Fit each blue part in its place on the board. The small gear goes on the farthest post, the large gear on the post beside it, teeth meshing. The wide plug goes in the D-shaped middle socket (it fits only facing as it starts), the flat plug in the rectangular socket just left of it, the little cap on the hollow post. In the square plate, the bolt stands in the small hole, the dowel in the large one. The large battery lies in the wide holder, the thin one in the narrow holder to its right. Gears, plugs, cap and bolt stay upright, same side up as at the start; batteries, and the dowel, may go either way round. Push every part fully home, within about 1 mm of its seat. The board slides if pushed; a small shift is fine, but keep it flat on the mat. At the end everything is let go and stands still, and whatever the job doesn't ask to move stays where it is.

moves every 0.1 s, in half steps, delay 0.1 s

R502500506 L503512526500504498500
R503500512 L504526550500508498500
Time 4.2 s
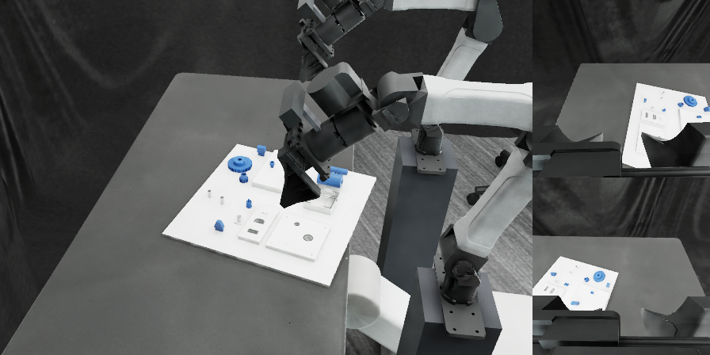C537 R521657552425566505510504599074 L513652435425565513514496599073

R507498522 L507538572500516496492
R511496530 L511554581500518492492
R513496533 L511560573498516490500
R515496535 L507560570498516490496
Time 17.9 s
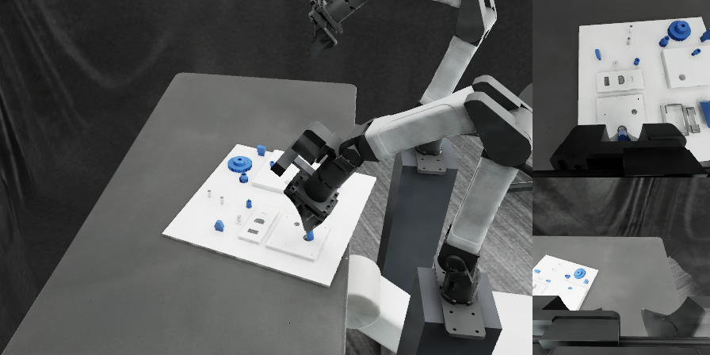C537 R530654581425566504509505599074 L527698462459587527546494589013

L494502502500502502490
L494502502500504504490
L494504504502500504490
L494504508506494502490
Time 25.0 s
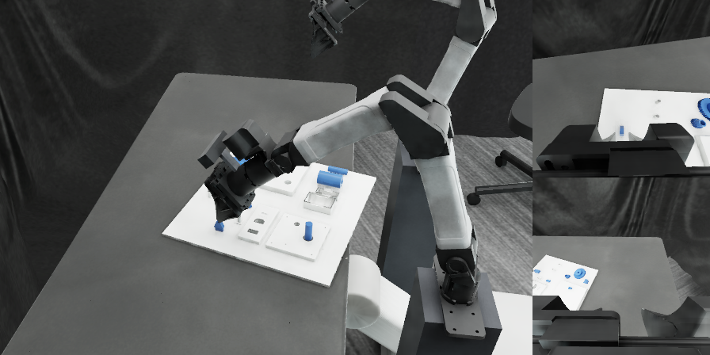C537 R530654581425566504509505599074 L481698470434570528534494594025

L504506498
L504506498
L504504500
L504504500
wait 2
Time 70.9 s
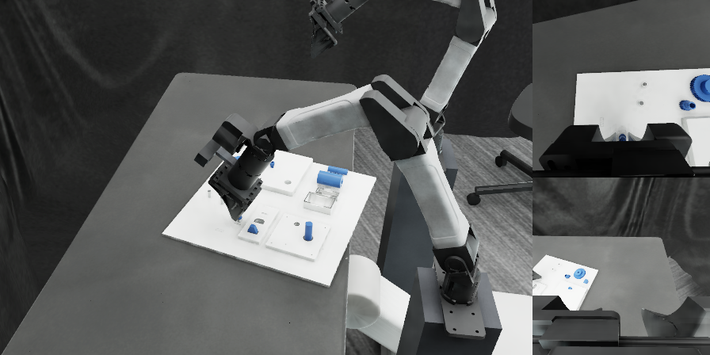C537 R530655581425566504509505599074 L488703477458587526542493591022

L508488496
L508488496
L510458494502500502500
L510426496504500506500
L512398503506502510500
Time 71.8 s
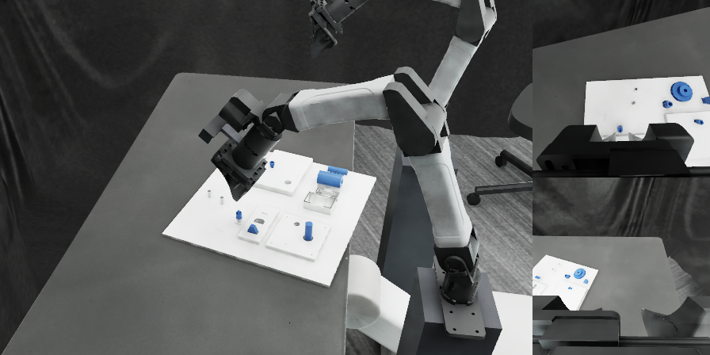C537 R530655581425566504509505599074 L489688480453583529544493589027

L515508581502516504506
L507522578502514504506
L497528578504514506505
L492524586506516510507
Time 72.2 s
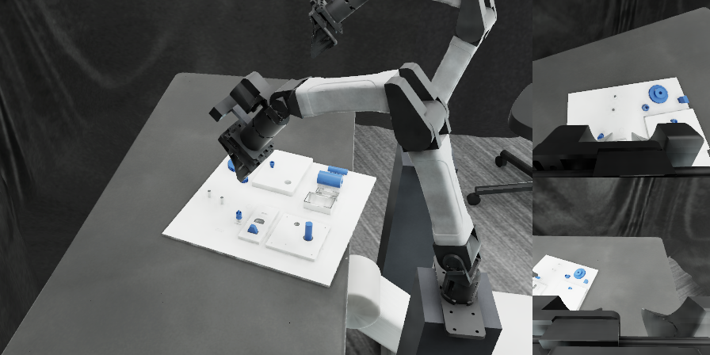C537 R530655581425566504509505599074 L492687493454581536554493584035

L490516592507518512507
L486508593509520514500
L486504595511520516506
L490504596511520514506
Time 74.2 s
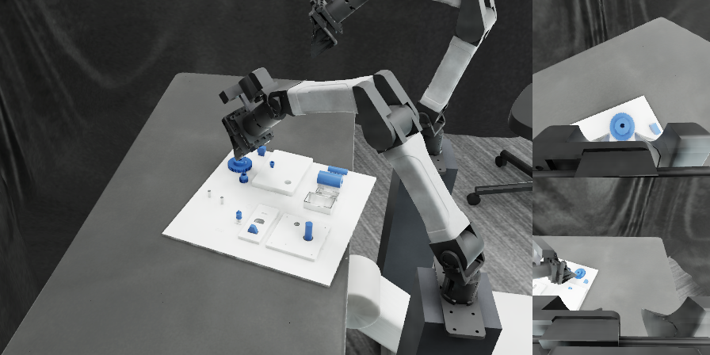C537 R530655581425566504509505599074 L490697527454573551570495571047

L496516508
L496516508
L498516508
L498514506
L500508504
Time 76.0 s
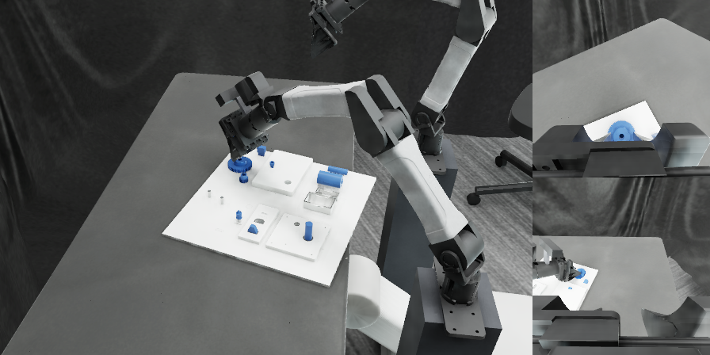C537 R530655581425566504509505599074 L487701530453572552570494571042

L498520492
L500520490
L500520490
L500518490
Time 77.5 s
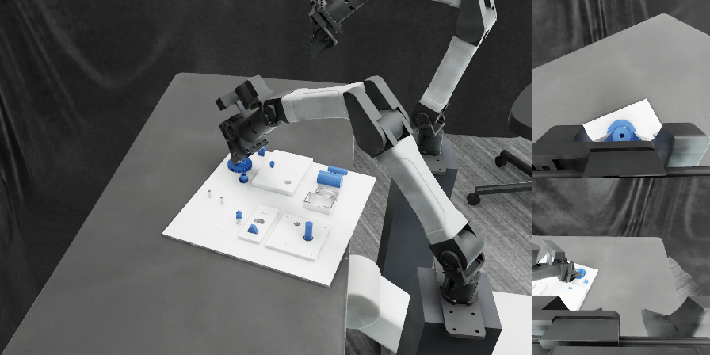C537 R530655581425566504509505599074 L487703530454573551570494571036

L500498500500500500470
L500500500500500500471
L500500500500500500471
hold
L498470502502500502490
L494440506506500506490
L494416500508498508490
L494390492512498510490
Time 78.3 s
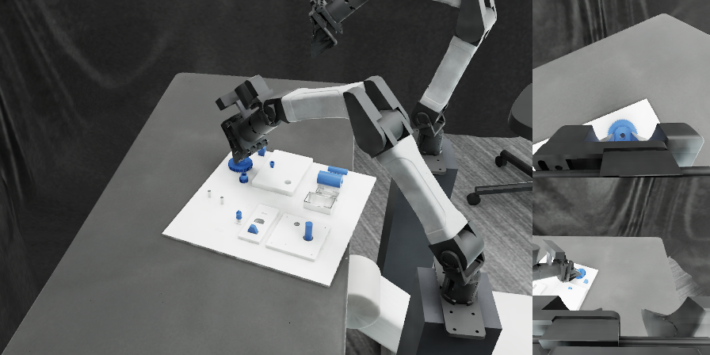C537 R530655581425566504509505599074 L487703530454573551570494571030

L487382465511492512490
L480374441513486515490
L477388433513484515490
L471408423513480515490
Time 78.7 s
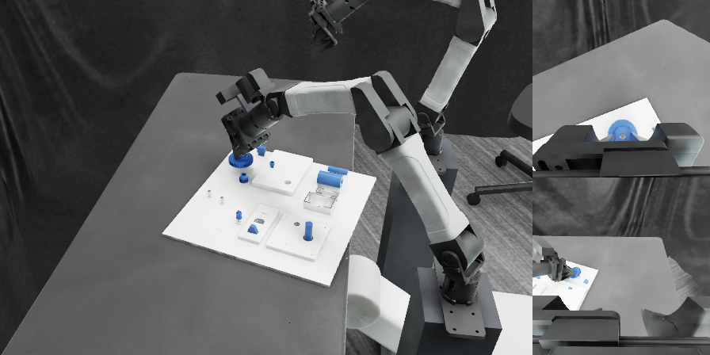C537 R530655581425566504509505599074 L488695524452572550568494573030

L469430421515478517490
L473442425513478517490
L471440425515478519490
L463430426517478523490
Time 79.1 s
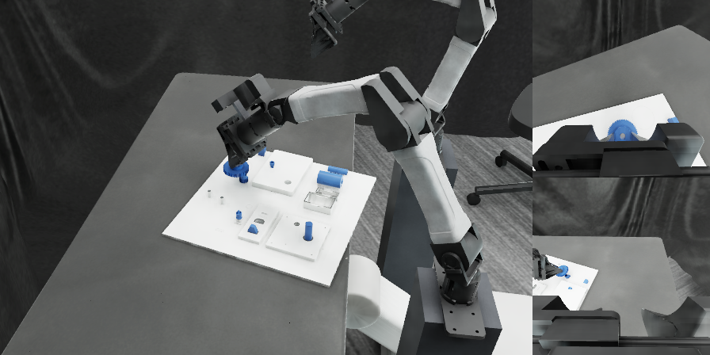C537 R530655581425566504509505599074 L486693510446571546560495579030

L463424430517480525490
L463430436515484523490
L464438448513490521490
L472450459511494518490
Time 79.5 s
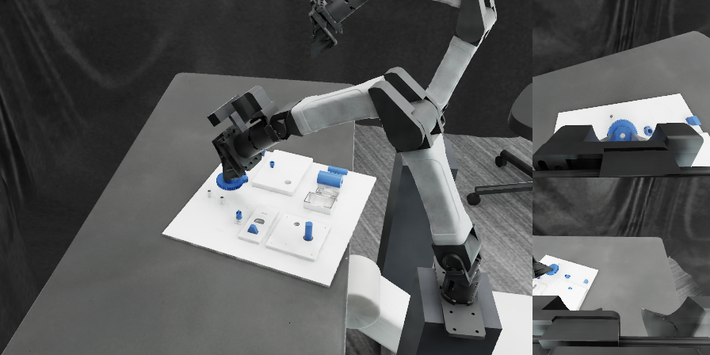C537 R530655581425566504509505599074 L483693498439568542553495585030

L477458467509498514490
L485454483509500514490
L486454497509502514490
L490456508509504514490
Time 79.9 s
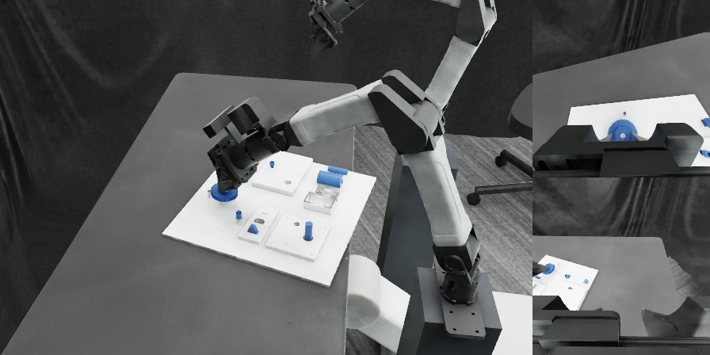C537 R530655581425566504509505599074 L480695491437567539549495587030

L492460510507504512490
L492464508507504512490
L492468508508504510490
L492474508506504510490
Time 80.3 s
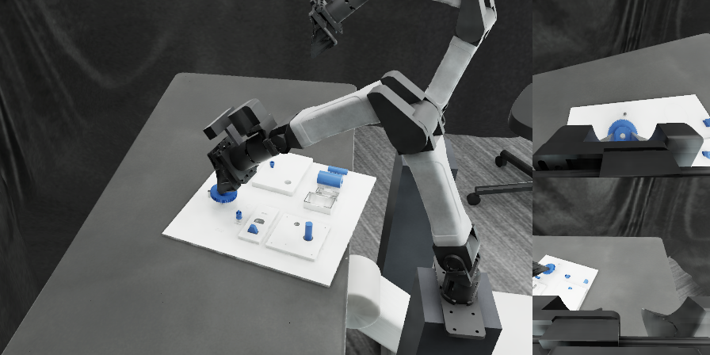C537 R530655581425566504509505599074 L480696491436566540549495587030

L492478506506504508490
L490476506506504508490
L492476506506504508490
L492476506506502508490
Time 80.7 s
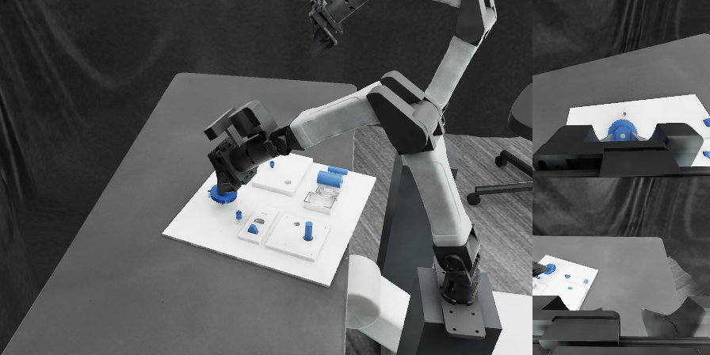C537 R530655581425566504509505599074 L480696492436566540550495587030

L492476504506502508490
L492476504504502506490
L492474504504502506490
L492474504504502506490
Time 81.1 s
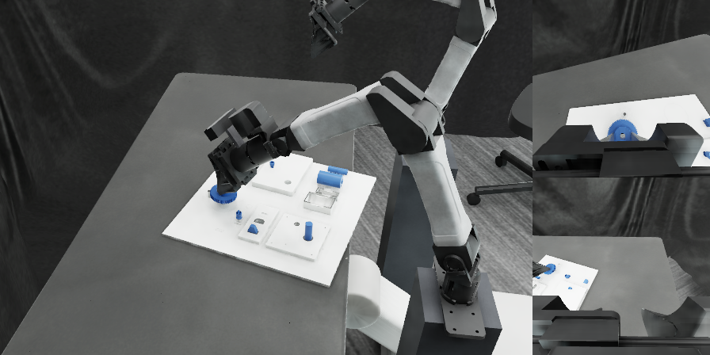C537 R530655581425566504509505599074 L480696492436565541550495587030

L494476504504502506490
L494476504504502506490
L496478504504500504490
L498480502
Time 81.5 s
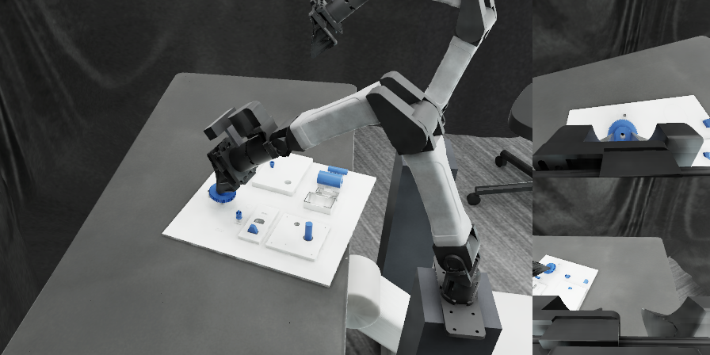C537 R530655581425566504509505599074 L479696492436564542551495586030

L498484502
L498488502
L498494502
hold
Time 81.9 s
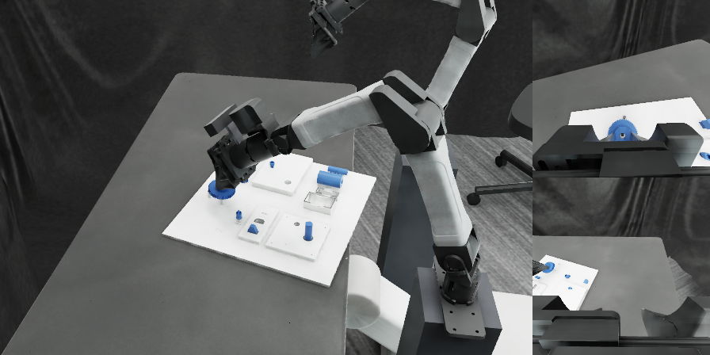C537 R530655581425566504509505599074 L479694492435563542551495586030

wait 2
L500504502
L500510502
L500516502500500496490
L500520500
L500524500498500494490
L500528500498498494490
L502532500498498494490
L504540498496498492490
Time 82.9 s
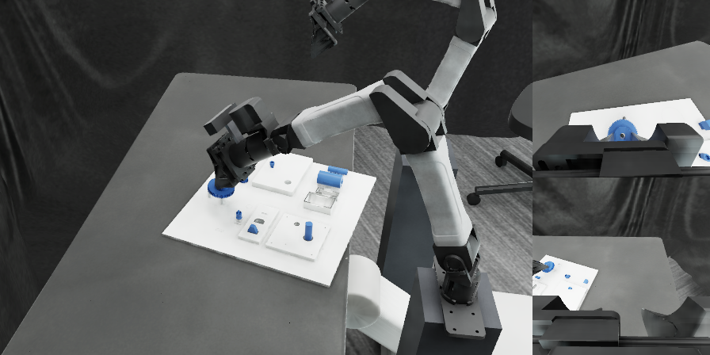C537 R530655581425566504509505599074 L479693492434562543551494586030

L504542498496498492490
L504546498494500492490
L504546498494500492490
L504548498494500492490
L504548496494500492490
L504548498494500492490
L504548498494500492490
L504548498494500492490
L506542496494500492490
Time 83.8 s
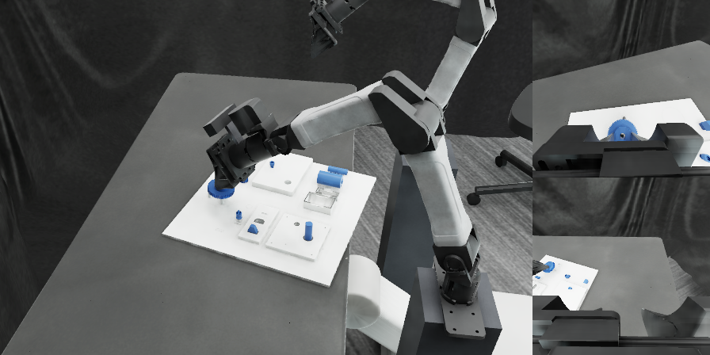C537 R530655581425566504509505599074 L479695492435563543551494586030

L504524498
L502506498
hold
hold
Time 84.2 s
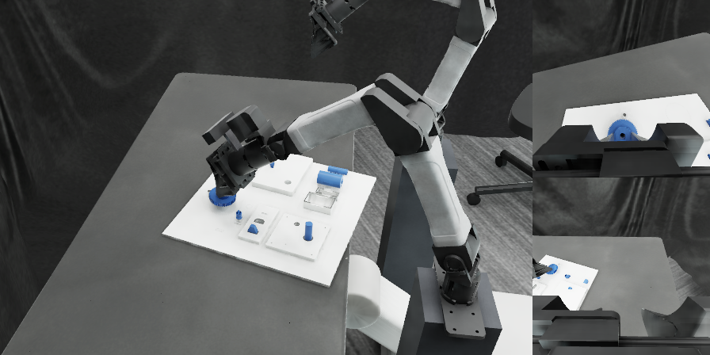C537 R530655581425566504509505599074 L479699492437565542551494586030

L502504498
L502510498
L500510498
L500512498498502502490
L500512500500498500490
L500512502504496498490
L500514500500500498490
L498516498496504502490
L500514500498500498490
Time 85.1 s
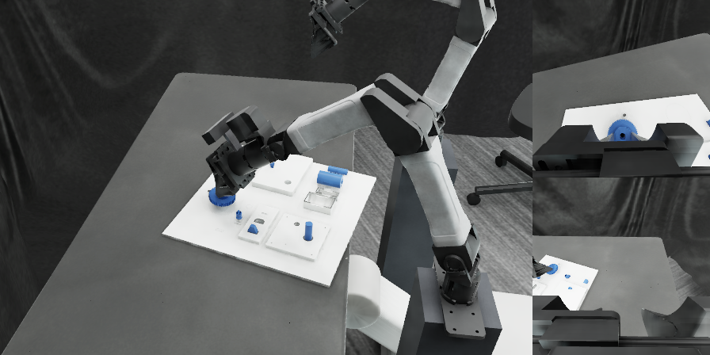C537 R530655581425566504509505599074 L479699492437565542551494586030

L500514502502496494490
L500512502500498492490
L498512502496500492490
L500512500494500490490
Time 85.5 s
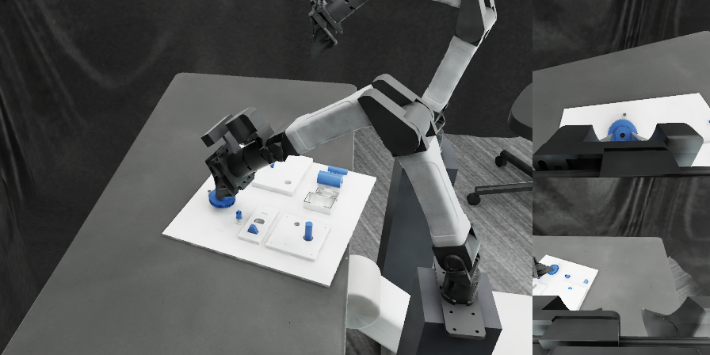C537 R530655581425566504509505599074 L479700492438566541550494586030

L500512498494500490490
L502514500494500490490
L502516500494500490490
L502516500494500492490
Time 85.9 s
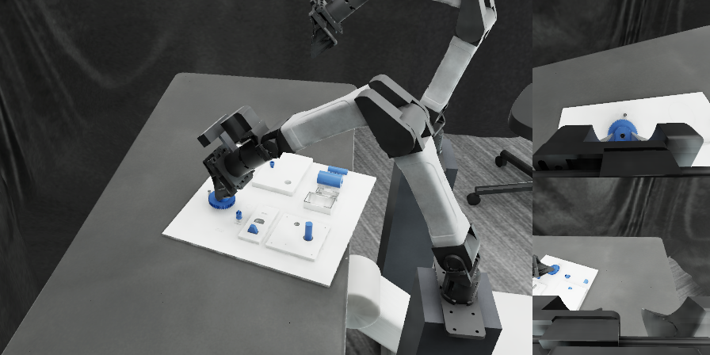C537 R530655581425566504509505599074 L478701492440570539550494586030

L502516498496500494490
L504516498
L504516498
L504516498
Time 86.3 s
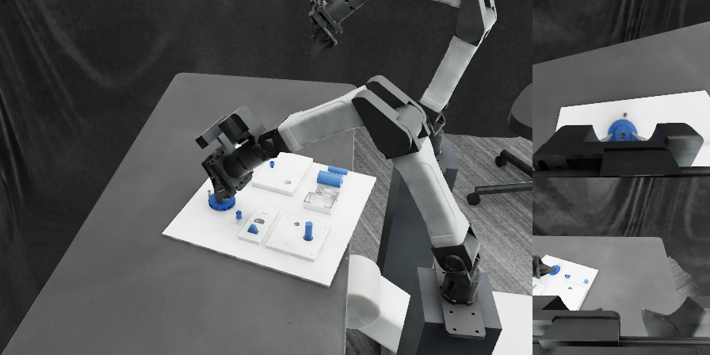C537 R530655581425566504509505599074 L478702492442572539550494587030

L504520498
L504518498
L504518498
L504514498
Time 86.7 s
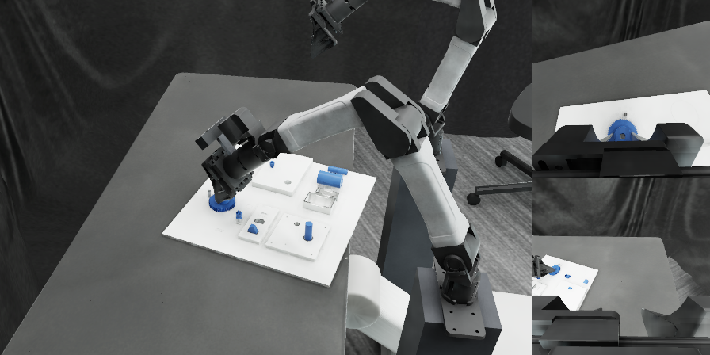C537 R530655581425566504509505599074 L479703492442572538550494587030

L504514498
L504516498
L504514498
L504514498
L506514498
L506514498
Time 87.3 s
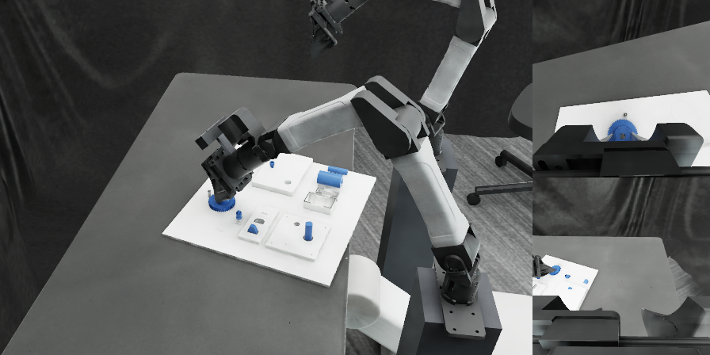C537 R530655581425566504509505599074 L478703492442572539550494587030

L502506498
L500498500500500500490
L500498500500500500514
L500498500500500500510
L500498500500500500510
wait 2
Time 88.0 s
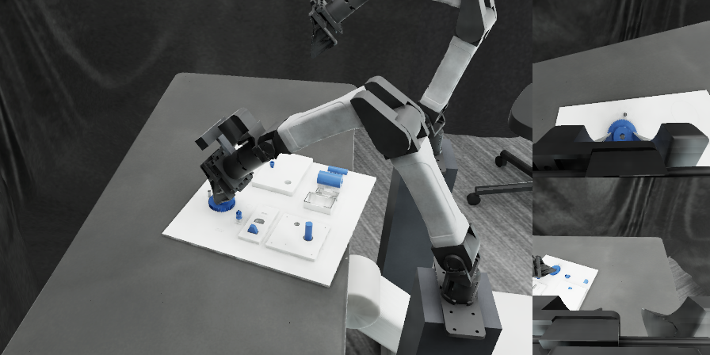C537 R530655581425566504509505599074 L478703493442572539550494586040

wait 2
L506466498502500502500
L510436494502500504500
L522406503504504506500
L531374515504506508500
L540384540504514506494
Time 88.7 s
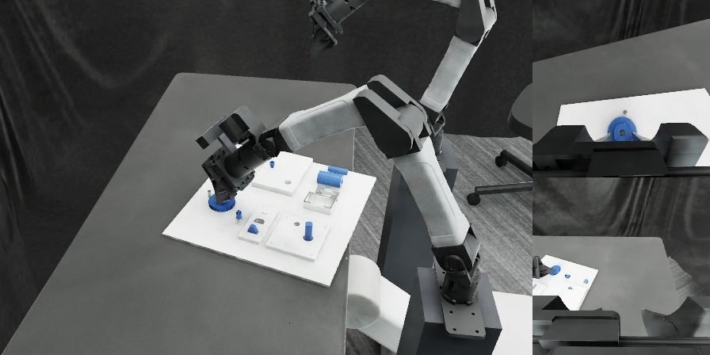C537 R530655581425566504509505599074 L480701492443573538550494586039

L549412564500520502494
L557444582496526496500
L561480581492524490500
L553502568490520490500
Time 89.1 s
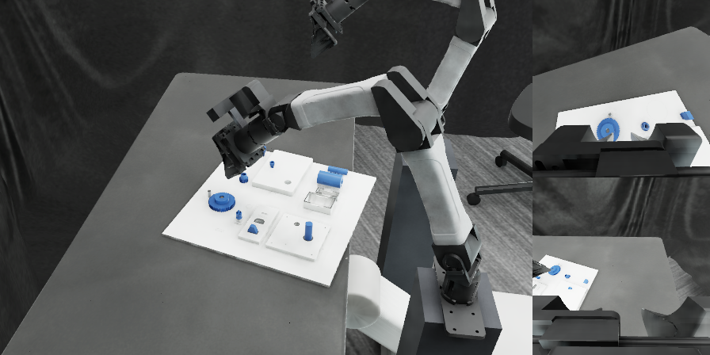C537 R530655581425566504509505599074 L486690501445572543557494582033

L542520552490514490500
L536532538491510488500
L525522521492506490500
L509512516496504496500
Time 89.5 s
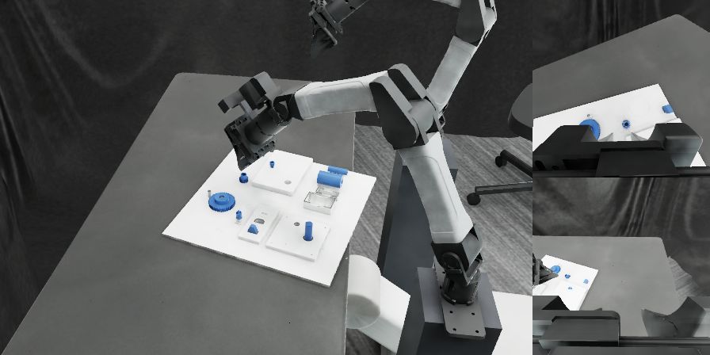C537 R530655581425566504509505599074 L492693509453576545564494577033

L499504512
L495502514500502500500
L493504516
L493506518
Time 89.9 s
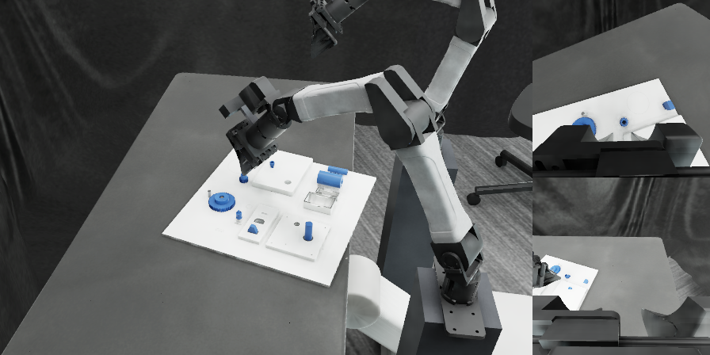C537 R530655581425566504509505599074 L493697510455578543564494577033

L493504516
L493500518
L493498518
L493494518
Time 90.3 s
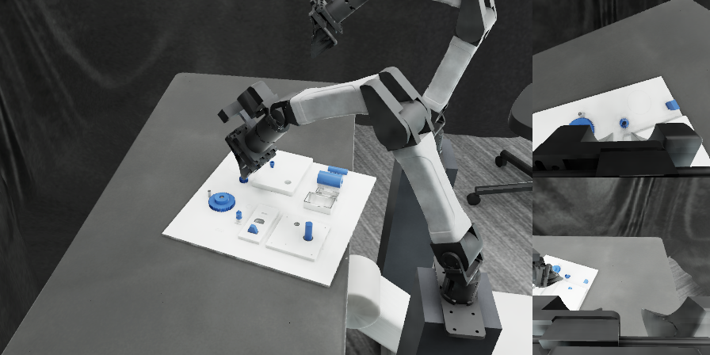C537 R530655581425566504509505599074 L493700510456579543564494577033

L495494516
L497494514
L499492514
L499492514
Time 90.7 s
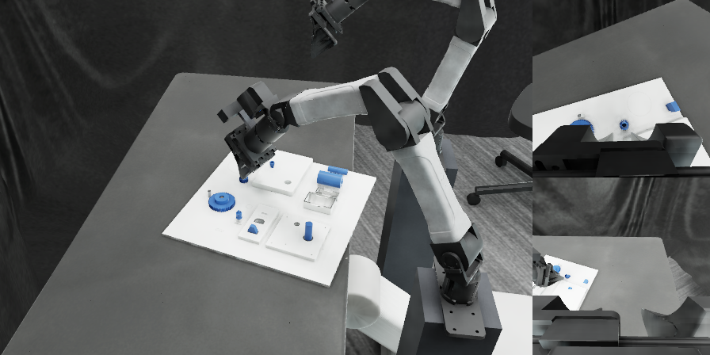C537 R530655581425566504509505599074 L493700511456579543564494577033

L499492512
L497492512
L496494508
L496492506
L496492504
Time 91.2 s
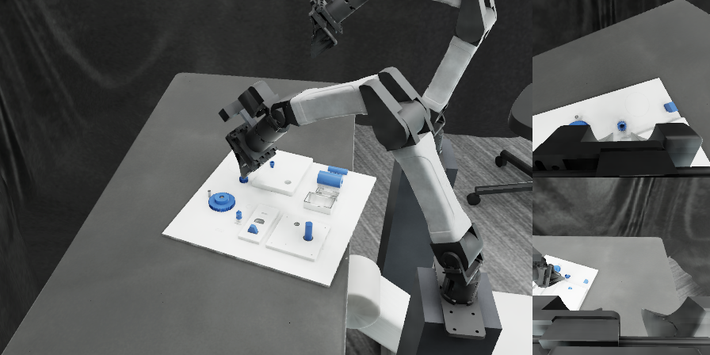C537 R530655581425566504509505599074 L493700512456578544565494576033

L496492502
L498494502
hold
hold
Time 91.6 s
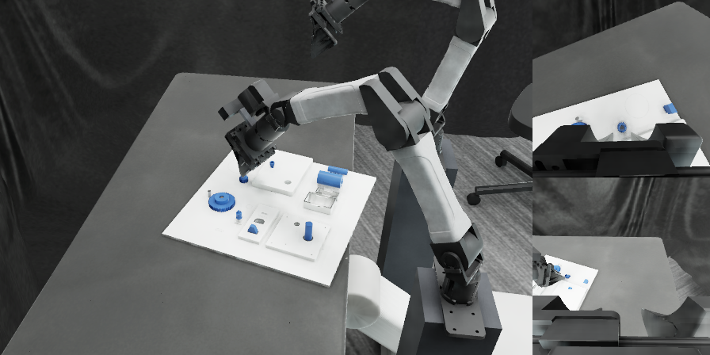C537 R530655581425566504509505599074 L492699512455578544565494576033

hold
L496504504498500500495
L490510508498500500495
L490514510
L494520506
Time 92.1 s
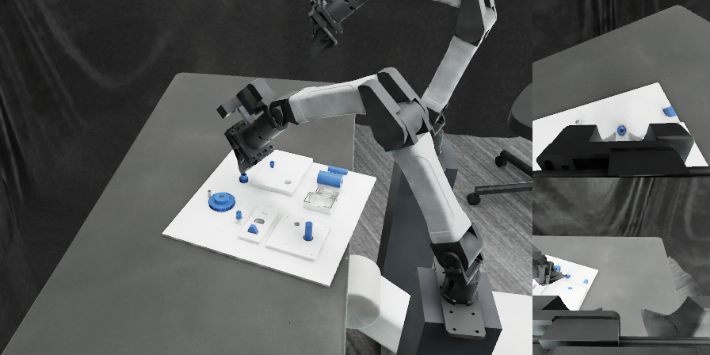C537 R530655581425566504509505599074 L491699514454577545565494576026

L498522502
L500522500
L502522498
L502520498
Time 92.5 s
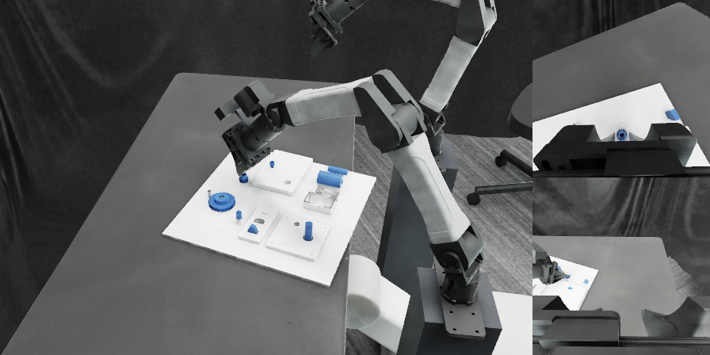C537 R530655581425566504509505599074 L490701515455577545565494576027

L502516498
L502516498
L504514496
L504514496
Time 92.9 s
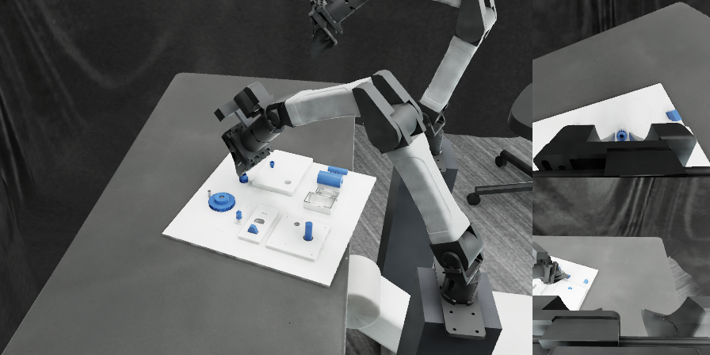C537 R530655581425566504509505599074 L490702515455577545565494576027

L504514496
L504514496
L504514496
L504512494
L504510494
L504506494
L502506496
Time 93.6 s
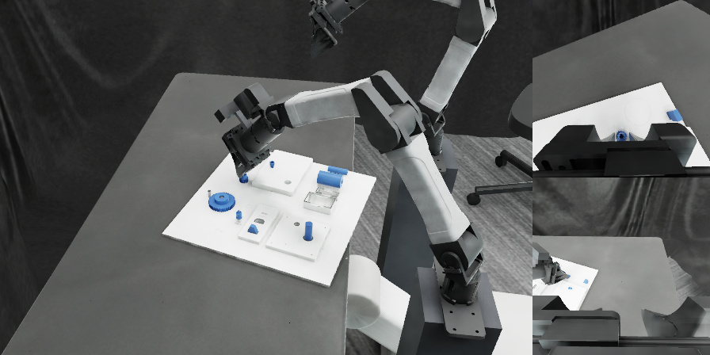C537 R530655581425566504509505599074 L490703515455578544565494576027

L502504496
hold
hold
hold
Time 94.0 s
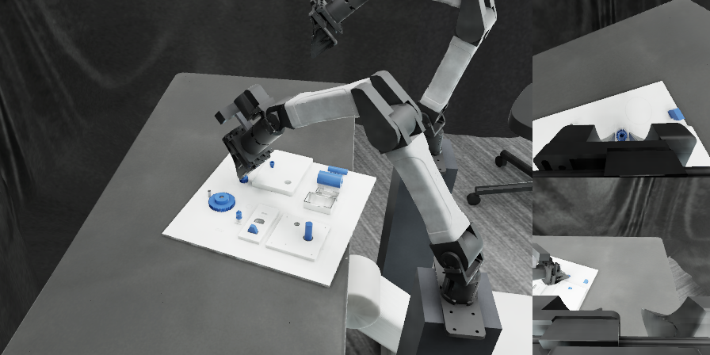C537 R530655581425566504509505599074 L490703514455578544565494576027

hold
hold
L498496500502500500473
L498496502502500500473
L498496502500500500486
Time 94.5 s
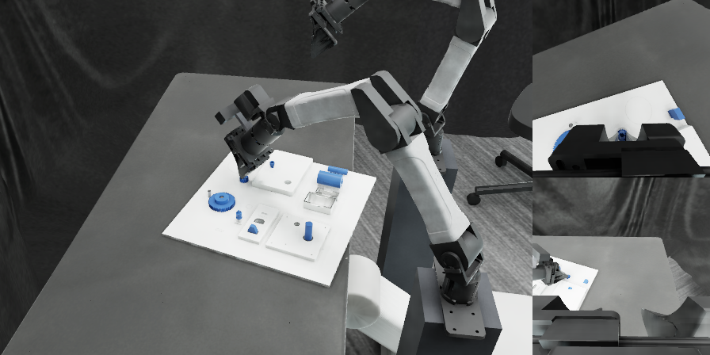C537 R530655581425566504509505599074 L490703514455578544565494576014

L498496502500500500488
L498496502500500500488
L498496502502500500488
L498496502
L498496502
L498496502
L498496502
L498496502
L498496502
L498496502
L498496500
L498496500
L498496500
L498496500
L498496500
L498496502
L500496502
L500496502
L498496500
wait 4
L496472504502500502490
L494444506506500506490
L488420499508498508490
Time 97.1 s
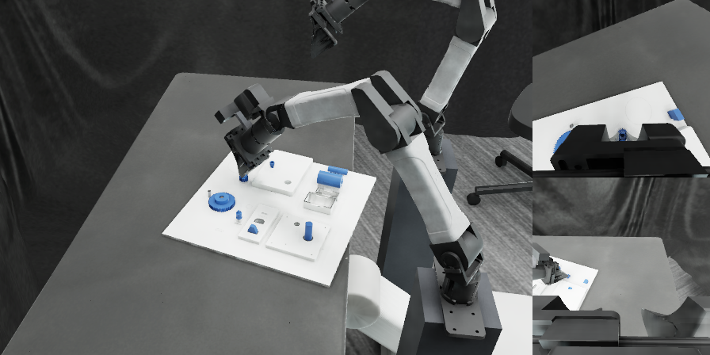C537 R530655581425566504509505599074 L489701515454577545565495576013

L486406489508496508490
L475406467509490512490
L458406448513484517490
L460428446511484514490
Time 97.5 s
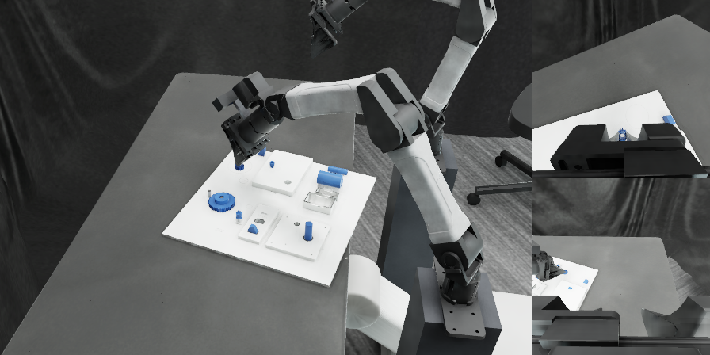C537 R530655581425566504509505599074 L487693515451574546564495577013

L455454440511480514490
L453480438509478514490
L462492446507482512490
L458496448506486510490
